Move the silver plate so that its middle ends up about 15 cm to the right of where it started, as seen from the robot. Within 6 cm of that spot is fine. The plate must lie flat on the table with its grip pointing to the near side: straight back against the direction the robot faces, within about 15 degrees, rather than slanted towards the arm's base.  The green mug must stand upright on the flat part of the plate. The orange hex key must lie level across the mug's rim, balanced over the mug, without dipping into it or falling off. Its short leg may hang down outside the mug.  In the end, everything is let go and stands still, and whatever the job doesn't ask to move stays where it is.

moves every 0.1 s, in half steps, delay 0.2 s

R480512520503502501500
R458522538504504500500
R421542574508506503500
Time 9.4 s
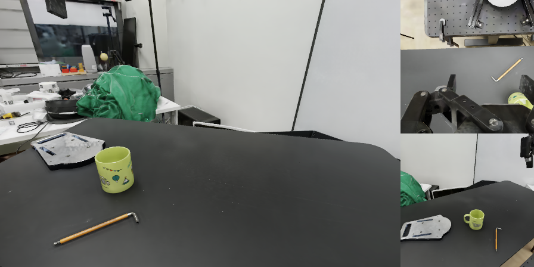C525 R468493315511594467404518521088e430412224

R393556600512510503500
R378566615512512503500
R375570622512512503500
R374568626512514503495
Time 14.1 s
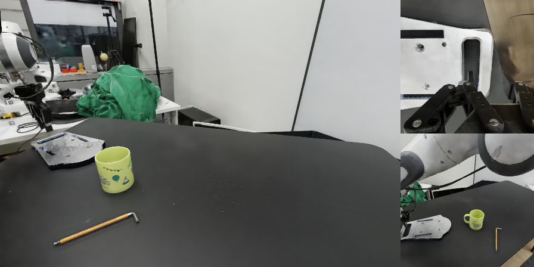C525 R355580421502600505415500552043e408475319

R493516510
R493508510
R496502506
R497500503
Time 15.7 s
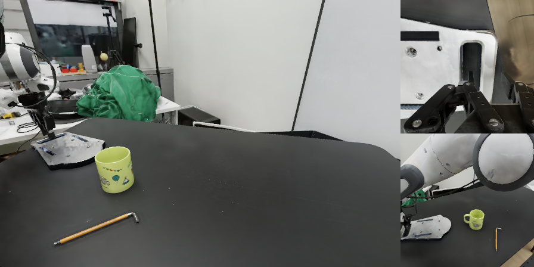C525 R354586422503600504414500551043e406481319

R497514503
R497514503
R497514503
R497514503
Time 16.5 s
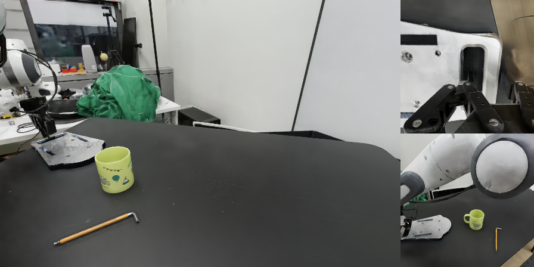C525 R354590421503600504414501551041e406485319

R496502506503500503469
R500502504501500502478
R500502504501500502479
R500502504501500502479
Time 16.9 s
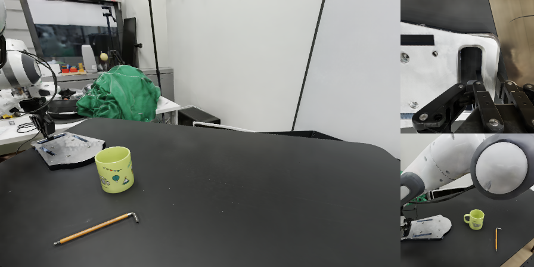C525 R354591421503600504414500551021e406485319

R500502504
R500502504
R500502504
R500502504
R500502504
R500502504
R500502504
R500502504
R499502503
R499502503
R499502503
R499502503
R499486503
R499470503
R499466498501496502490
R499462492501490502490
R497462479501480502490
R499462468501470502490
R501462449501458502490
R504462430500448500490
R510462419499442498490
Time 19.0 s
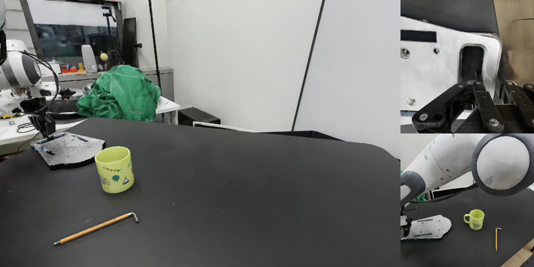C525 R354591421501600505410499544021e407482319

R520462412499440498490
R529462408499438498490
R535462406499438498490
R540462403499438498490
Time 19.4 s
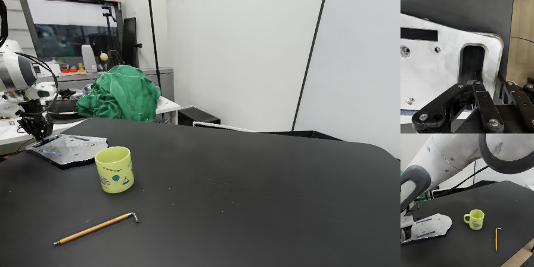C525 R353590414499600505402498521022e410473319

R544462402501438497490
R548462402501438497490
R550462401501438497490
R555462403501438497490
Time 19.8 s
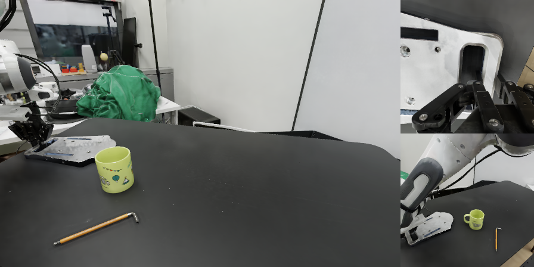C525 R357590404498600505401498490022e416463318

R558462404502438499490
R563462406502438499490
R566462407502438499490
R568462411502438499490
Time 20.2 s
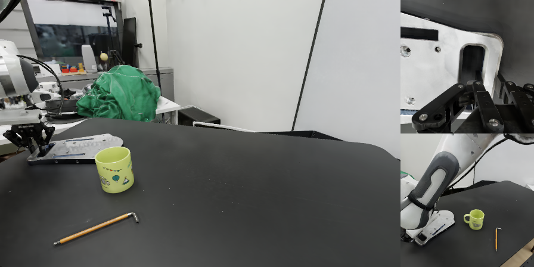C525 R363590395497600504406498466022e422456317

R568462413504438498490
R572462415504438498490
R573462417504438498490
R577462422504438498490
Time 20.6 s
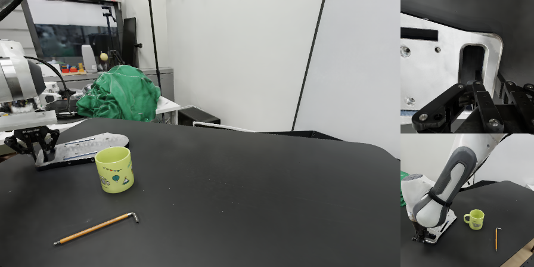C525 R374590386495600502421497439022e431449314

R576462425504438498490
R578462430504438498490
R577462433504438498490
R577462437504440500490
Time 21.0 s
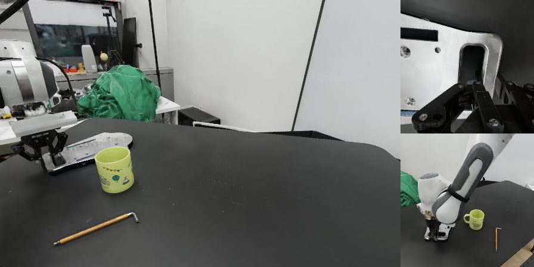C525 R384590379495600501438497421022e438445312

R570462445504444500490
R553462452506454499490
R540464458505460498490
R531464462505464498490
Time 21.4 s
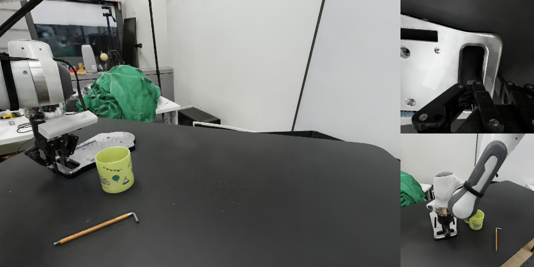C525 R397590374494600499463496407022e448442309

R524464465505468498490
R517468469505472498490
R511472471505476498490
R507476473505478498490
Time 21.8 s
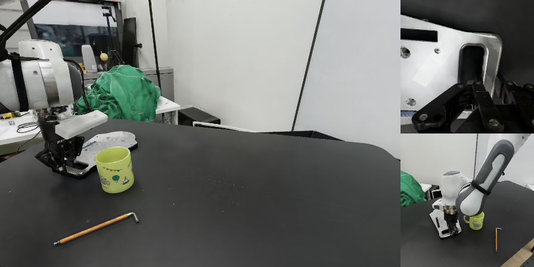C525 R402590372494600498474497404022e452441308

R501476473504482498490
R498482475504486498490
R495488474504488498490
R493494475504490498490
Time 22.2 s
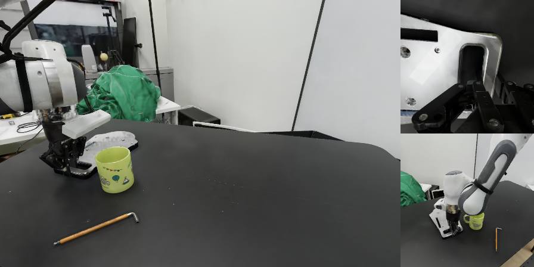C525 R405590372494600499480497402022e453441307

R493494475504490498490
R493494475504492498490
R493494475502492499490
R493494475502492499490
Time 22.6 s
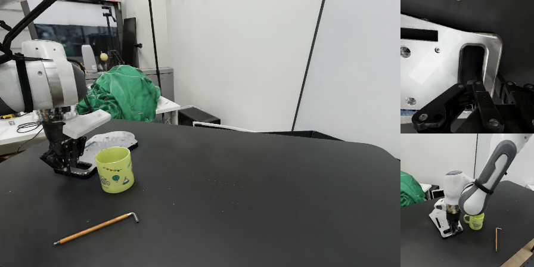C525 R405590372494600499481498402022e453441307

R493494475502492499490
R493494475502492499490
R493494475502492499490
R493494475502492499490
R493494475502492499490
R496498486502492499517
R500500500502492499517
R502474499502492499517
R503446497502494499510
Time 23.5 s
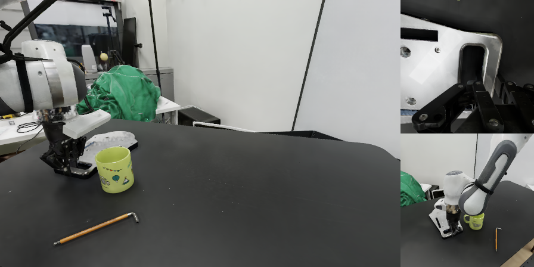C525 R405590372494600499482498402028e454441307

R510402483
R523362472
R552342455499498492500
R581340431499498487500
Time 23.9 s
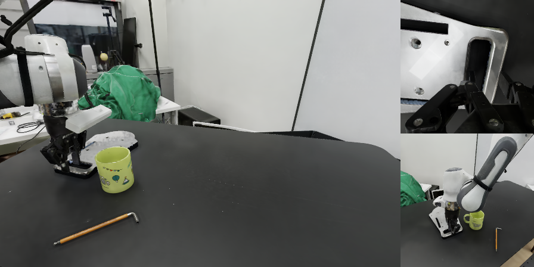C525 R404585375491600500483499401039e455439304

R611378400497498484505
R634414379496498480505
R653456366495498478507
R661482360493498479500
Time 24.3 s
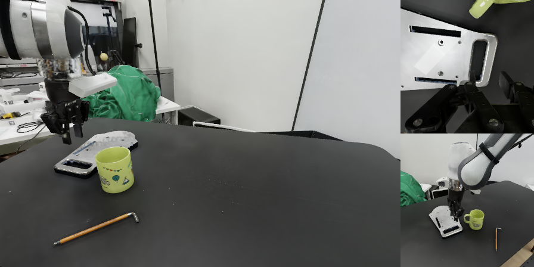C525 R412563375490599503483501401042e457426290

R640500372494500481500
R615508390496500482500
R578514410498500486500
R553516426499500487500
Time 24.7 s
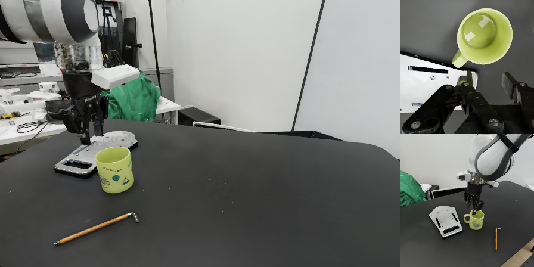C525 R433559363494600501484500401046e454417276

R530514440497500488500
R517510451498500490500
R512508458496500491500
R511506460496500491500
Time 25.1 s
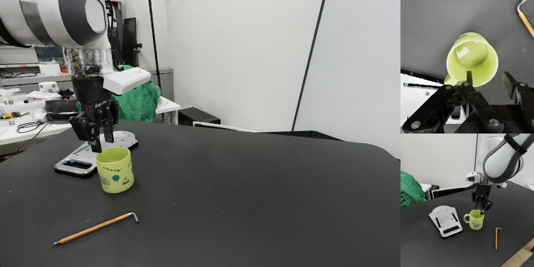C525 R441560358496600501484501401046e451415272

R509508461496500491500
R509508461496500491500
R509506465499500492500
R508502474499500494500
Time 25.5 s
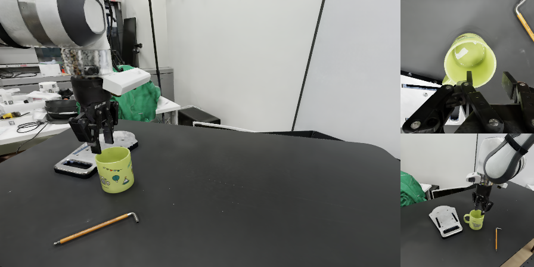C525 R441560356497600501484500401046e451415271

R505498487
R503496497
R501498502
R498500505
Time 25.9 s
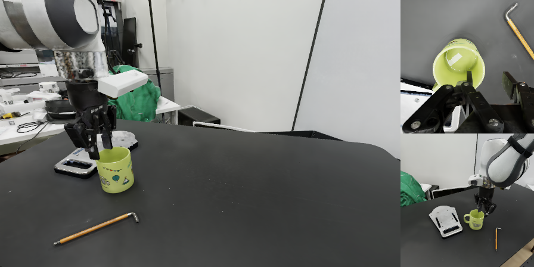C525 R442561352501600500484500401046e447414270

R497502503
R495502504
R495502504
R495502502
R495502502
R495502504
R497502503
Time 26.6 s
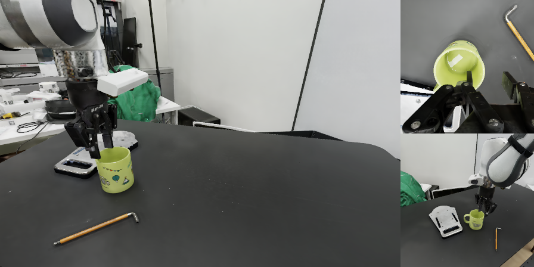C525 R442561352501600500484500401046e446413269

R497500503
R500500504
R500498504
hold
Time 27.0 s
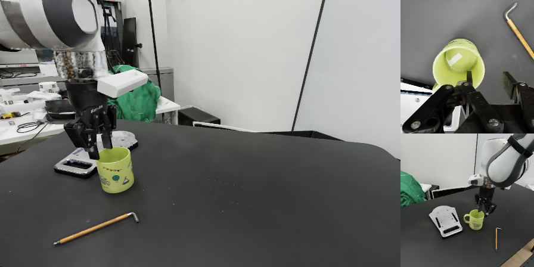C525 R442561352500600500484500401046e447414269

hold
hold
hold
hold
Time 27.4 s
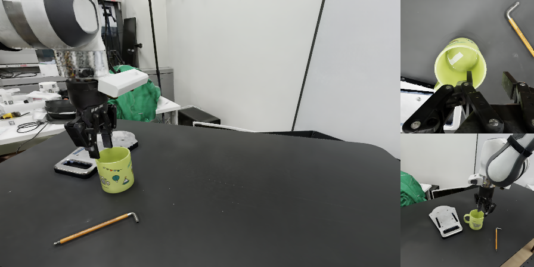C525 R442561353499600500484500401046e448414270

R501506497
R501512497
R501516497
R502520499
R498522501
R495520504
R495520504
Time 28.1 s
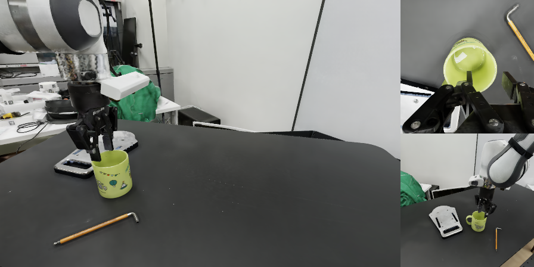C525 R442562352499600499486499401046e449414271

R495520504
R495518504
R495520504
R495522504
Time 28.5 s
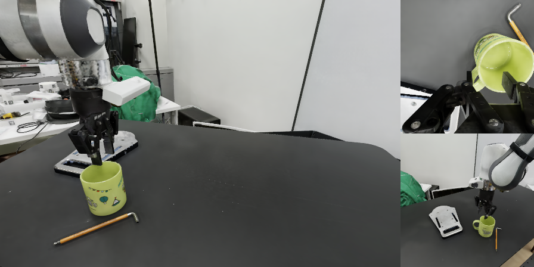C525 R442565352499600499486499401046e452416273

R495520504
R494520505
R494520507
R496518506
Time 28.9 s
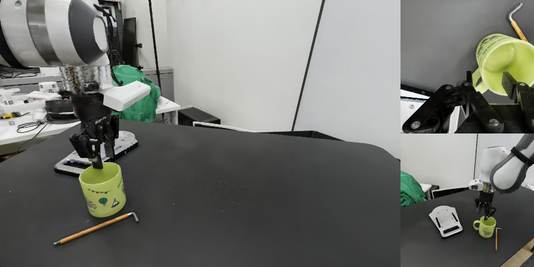C525 R442567352499600499486499401046e455417275

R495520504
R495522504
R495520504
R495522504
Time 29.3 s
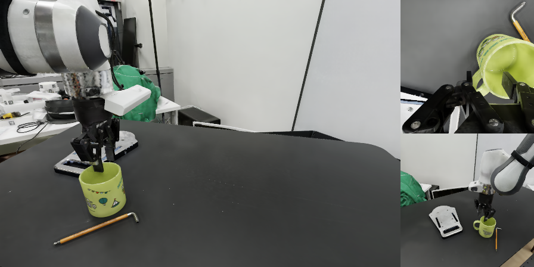C525 R442570352499600499486499401046e456418277

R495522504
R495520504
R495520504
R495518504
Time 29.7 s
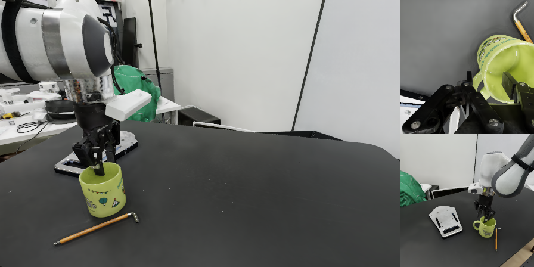C525 R442572352499600499486499401046e458420279

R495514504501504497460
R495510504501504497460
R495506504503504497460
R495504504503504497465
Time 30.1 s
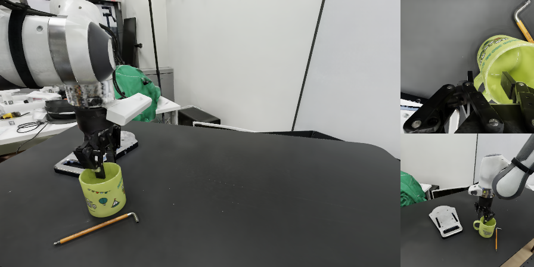C525 R442574352499600499486499401039e459421280

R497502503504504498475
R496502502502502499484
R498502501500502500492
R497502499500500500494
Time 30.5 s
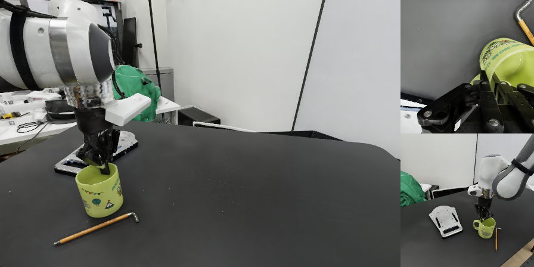C525 R442575353500600500485500401007e459421281

R497502499500500500494
R500500500500500500494
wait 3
R500500500500500500540
R500500500500500500540
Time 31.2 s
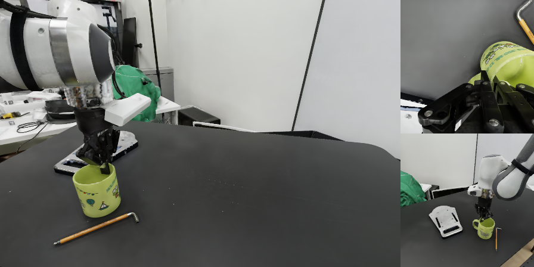C525 R442575353500600500484500401006e459421281

R500500500500500500539
R500500500500500500530
R500500500500500500522
R500500500500500500513
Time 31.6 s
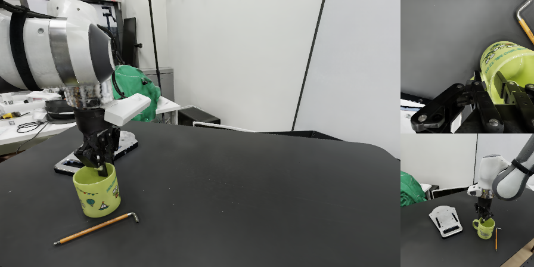C525 R442575353500600500484500401029e459421281

R500500500500500500505
hold
hold
hold
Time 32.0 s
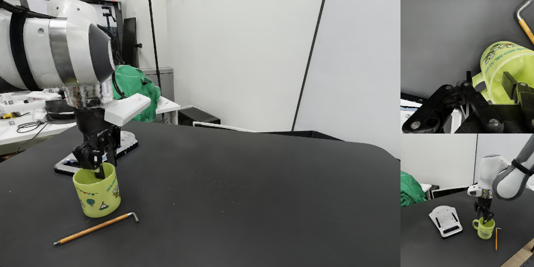C525 R442575353500600500484500401047e459421281

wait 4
R500484500
R500468500
R502438499
R505412496
R514410487498496496500
R518420477497496493500
R521444469496494491500
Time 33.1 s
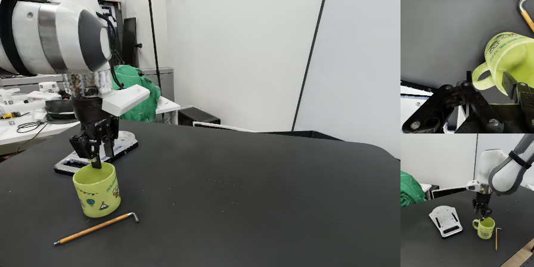C525 R440567356496600502482501402047e456418277

R519462465494496492500
R518478468494496492500
R516488471493496494500
R512494473494496496500
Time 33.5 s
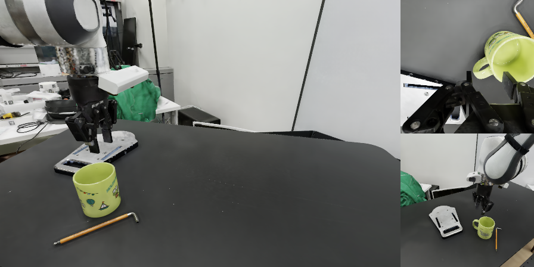C525 R440559356498600503483502402047e447414270

R509498476495496498500
R509498476495496498500
R508498479495496498500
R507498482495498498500
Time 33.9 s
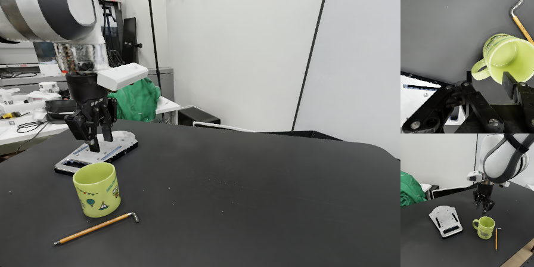C525 R441558355499600502483502401047e444413268

R506498489
R502498495
hold
hold
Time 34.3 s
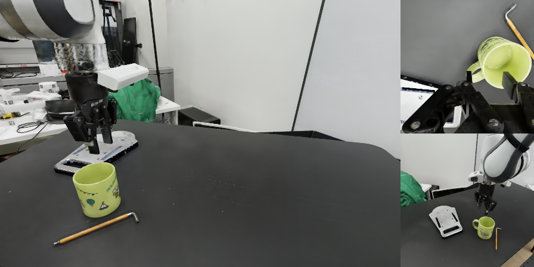C525 R442558353500600500484500401047e442412267

hold
R499508503
R501514502
R501516502
R499520503
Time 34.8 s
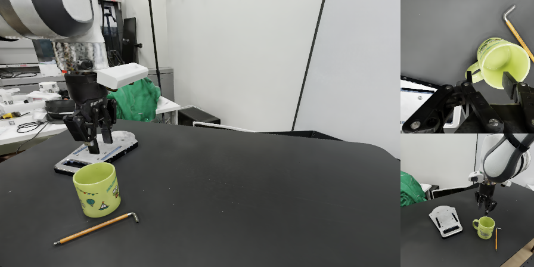C525 R442558353500600500484500401047e442412267

R495524504
R492524508
R491526509
R490526511
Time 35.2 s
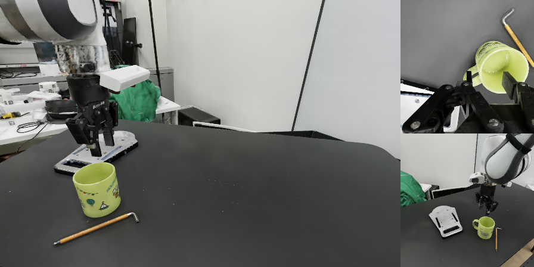C525 R444559351501600498485499401047e444413268

R489524514
R488526516505502502500
R488528516505502502500
R488526516503502503500
